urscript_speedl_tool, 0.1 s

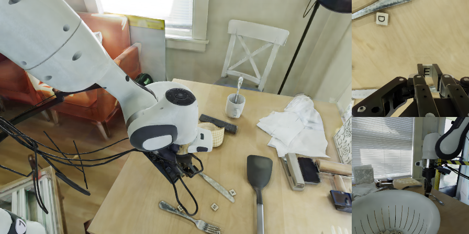R 7 617 360, 1 100 3, -66 -1 75, 17. Camera 688, -2 70 72, 100 2 0

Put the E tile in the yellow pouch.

speedl(in_tool([-0.120, -0.028, -0.012, 0.00, -0.02, -0.58]), a=5)
rq_move(255)
